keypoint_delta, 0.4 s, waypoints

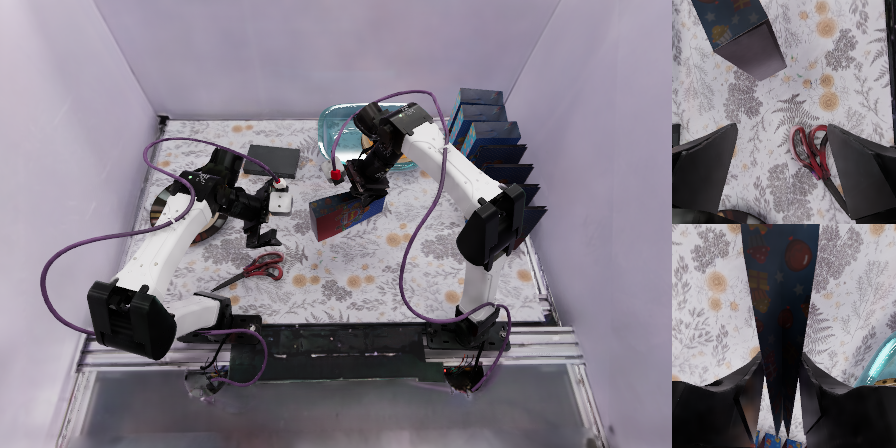R 68 739 490, -48 86 -17, -37 -3 93, 29. L -116 751 422, 77 64 6, -4 15 -99, 88. Camera 942, 1 87 49, 100 -1 0

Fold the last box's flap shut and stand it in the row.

R559490471535522543561525490 L495499495502496503498501495
